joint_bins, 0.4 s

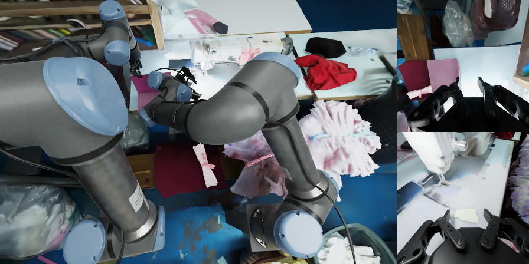R joints -43 -138 -85 -59 47 107, 679 -25 19, 38 -58 -72, -83 -56 0, 87. L joints -82 -120 -89 -56 90 -84, 696 251 148, 11 0 -99, 99 3 11, 50. Camera 79 -1 810, 40 -3 -92, -3 -100 2

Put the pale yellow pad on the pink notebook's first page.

128 127 128 129 128 128 244 128 128 128 128 128 128 145
